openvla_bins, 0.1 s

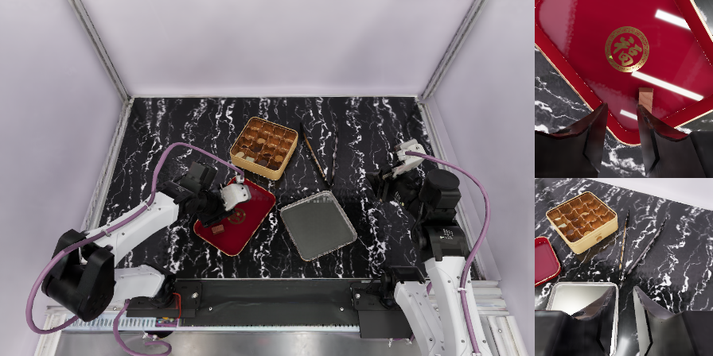R 264 -12 815, -41 -62 67, 91 -36 22, 22. L -146 105 956, 41 20 89, 36 86 -36, 32. Camera 938, 0 -52 -86

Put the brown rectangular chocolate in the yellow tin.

128 128 128 128 128 128 64 128 129 129 127 128 129 92
